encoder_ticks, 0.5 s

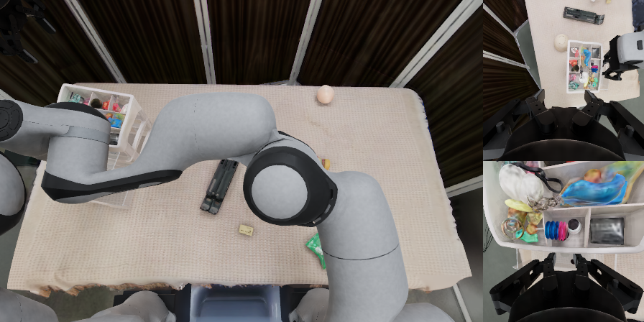R joints 15 64 68 -79 -72 114 55, 428 398 167, 21 15 -97, -18 -97 -18, 38. L joints 9 21 13 -78 -12 94 79, 623 431 378, -3 -15 -99, -98 20 0, 85. Camera 141 -28 843, 37 -1 -93, -2 -100 0
2220,2777,2818,1150,1231,3340,2677,38,2147,2282,2198,1155,1912,3115,2948,85

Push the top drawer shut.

2225,2763,2840,1157,1232,3314,2686,38,2147,2282,2198,1155,1912,3115,2948,85
